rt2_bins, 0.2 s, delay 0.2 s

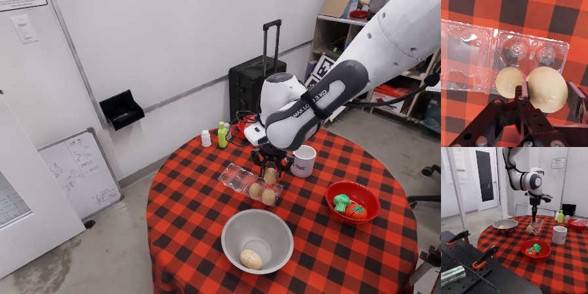R 665 -30 112, -1 0 -100, -91 -43 1, 45. Camera 302 498 743, 59 -51 -63, -69 -72 -5

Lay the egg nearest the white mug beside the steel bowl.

0 108 132 126 128 128 128 242
